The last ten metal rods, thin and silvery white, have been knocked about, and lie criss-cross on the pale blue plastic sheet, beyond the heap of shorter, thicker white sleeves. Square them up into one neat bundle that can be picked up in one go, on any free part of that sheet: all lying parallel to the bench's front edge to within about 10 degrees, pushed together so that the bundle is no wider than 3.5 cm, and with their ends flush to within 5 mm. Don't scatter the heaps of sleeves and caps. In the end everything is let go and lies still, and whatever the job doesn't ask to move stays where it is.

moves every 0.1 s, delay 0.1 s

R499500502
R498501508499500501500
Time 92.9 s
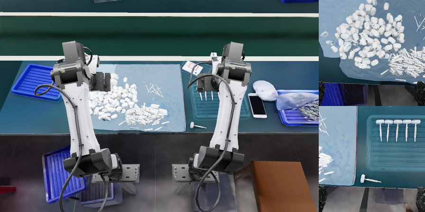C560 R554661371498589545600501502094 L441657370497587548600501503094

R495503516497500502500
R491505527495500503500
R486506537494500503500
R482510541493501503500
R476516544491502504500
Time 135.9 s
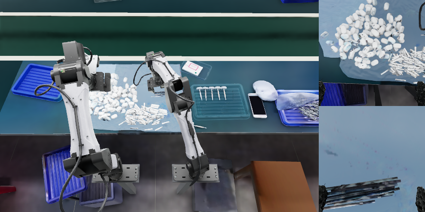C560 R508732412519598498598482508093 L441657370497587548600501503094

R492501502501500505500
R487502502501500508500
R487495503503500508500
R488488505505500507500
R487488495503500503500
R484488486502500500500
R485488485
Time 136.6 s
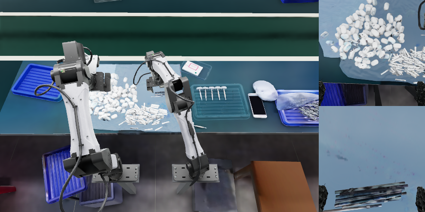C560 R505733413515599500599485508093 L441657370497587548600501503094

R483488482501500499500
R486488484501501499500
R489488484501502498500
R492488485
R495489488
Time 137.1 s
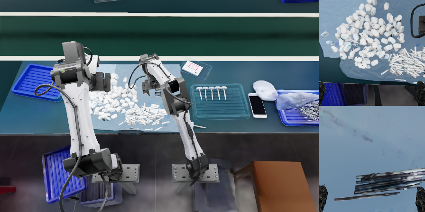C560 R500732408517599500598483509093 L441657370497587548600501503094

R498489491
R500489494
R500489494
R500492494
R500495495
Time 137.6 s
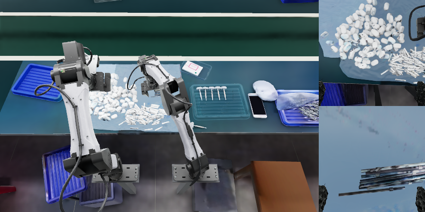C560 R499732406518598499598482509093 L441657370497587548600501503094

R499497499
R499500501
R500503501
R499504501
R499504501
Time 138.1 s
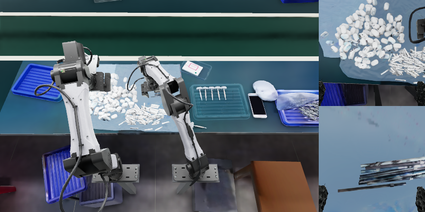C560 R499732405518598499598482508093 L441657370497587548600501503094

R499504501
R499504501
R499504501
R499504501
R500504501
R499504501
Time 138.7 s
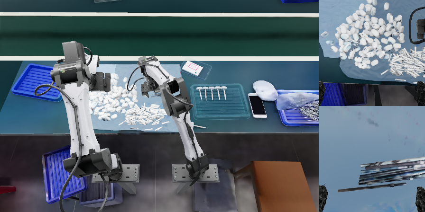C560 R499732405517598500598483508093 L441657370497587548600501503094

R499504501
R500504501
R500503501
R500503500
R500503500
R500503500
R502501499
R503499498
R508499498
R513499499
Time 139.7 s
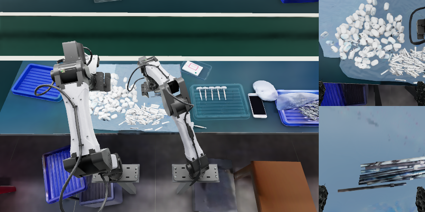C560 R499732405517599500598483507093 L441657370497587548600501503094

R517499500
R518499500
R520499500
R523499500497500498500
R526498500497500498500
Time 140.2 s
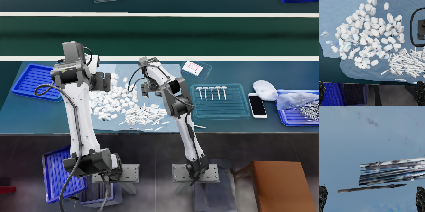C560 R499733405515599502599485507093 L441657370497587548600501503094

R528498500497500497500
R528498499497500496500
R525497499498500496500
R523497499498499495500
R522497499498499495500
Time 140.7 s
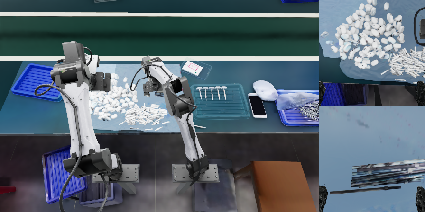C560 R501733405513599502599487507093 L441657370497587548600501503094

R522497498497499495500
R522497498497500495500
R520497498497500495500
R514498496497500496500
R508498494497499496500
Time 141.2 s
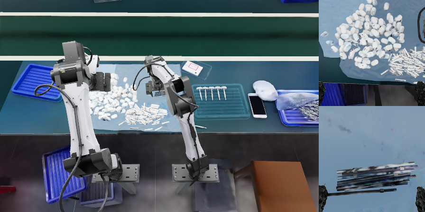C560 R505733407514599502599486506093 L441657370497587548600501503094

R506498494497499497500
R506498494497499497500
R506498494497499497500
R504498494497499498500
R503499494
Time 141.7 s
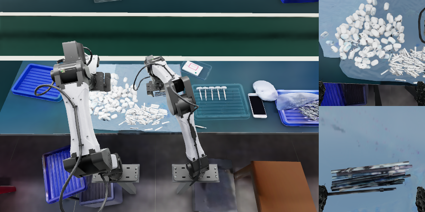C560 R506732407516599502598484507093 L441657370497587548600501503094

R502499495
R502499495
R500499496
R496500499
R492501504502500503500
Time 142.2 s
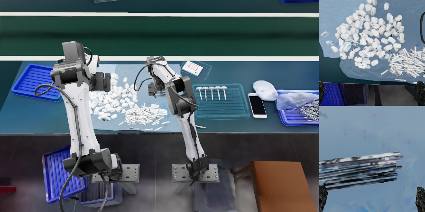C560 R509732404520598498598480508093 L441657370497587548600501503094

R491501506503500503500
R491501506503500503500
R486501503501500506474
R482502499499501509474
R483491502502501510486
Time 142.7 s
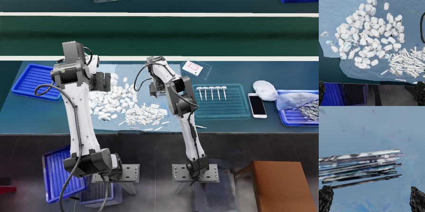C560 R509732404520598497598481508075 L441657370497587548600501503094

R484480505505501509500
R487480506506500507500
R488481507506500507500
R489481507506500506500
R489480507506500506500
R490480507504482506500
R490481507501463506500
